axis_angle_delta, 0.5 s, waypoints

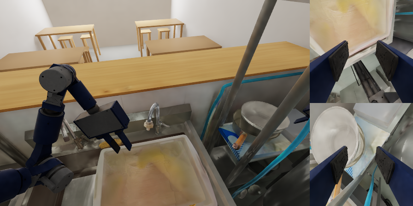R 573 -648 511, 51 -2 -86, -64 -67 -36, 47. L 416 133 565, -17 -41 -90, -4 -91 42, 43. Base. Camera 114 -2 1032, 76 4 -65, 3 -100 -2

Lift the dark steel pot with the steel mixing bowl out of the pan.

right position: 5.6 0.0 -7.4; rotation: -0.42 -0.71 -0.56 1.3; gripper: 4.5
left position: 0.0 0.1 0.0
base: 0.0 0.0 0.0
